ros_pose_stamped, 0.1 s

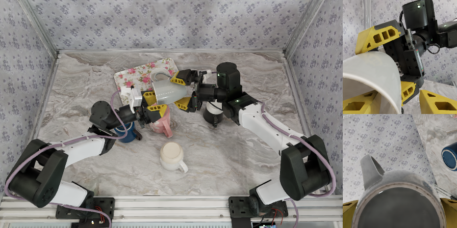R 324 -14 266, 25 94 -22, -38 -12 -92, 75. L 275 30 272, 29 -94 16, -95 -28 10, 34. Camera -162 -1 958, 50 0 -87, 0 -100 0
right_pose: {position: {x: 0.3236, y: -0.0141, z: 0.2661}, orientation: {x: -0.747, y: 0.231, z: 0.027, w: 0.623}}
right_gripper: {position: 0.0748}
left_pose: {position: {x: 0.2754, y: 0.0295, z: 0.2717}, orientation: {x: 0.542, y: -0.358, z: 0.588, w: 0.482}}
left_gripper: {position: 0.0345}

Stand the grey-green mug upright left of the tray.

right_pose: {position: {x: 0.3232, y: -0.0142, z: 0.2653}, orientation: {x: -0.748, y: 0.232, z: 0.029, w: 0.622}}
right_gripper: {position: 0.0342}
left_pose: {position: {x: 0.2754, y: 0.0295, z: 0.2717}, orientation: {x: 0.541, y: -0.359, z: 0.586, w: 0.485}}
left_gripper: {position: 0.0000}
